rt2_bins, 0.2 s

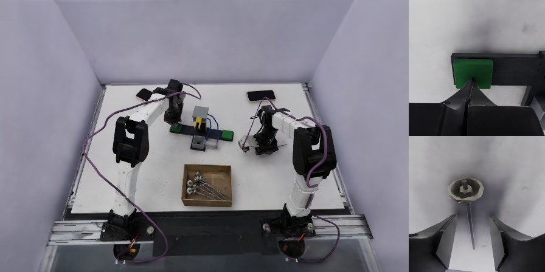R 340 -277 16, -4 7 -100, 96 27 -2, 46. L 467 145 42, 30 -6 -95, -18 -98 0, 0. Camera -158 15 926, 53 -1 -85, -2 -100 0

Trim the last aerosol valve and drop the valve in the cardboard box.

0 129 128 128 128 127 128 132 128 128 128 128 128 128 255
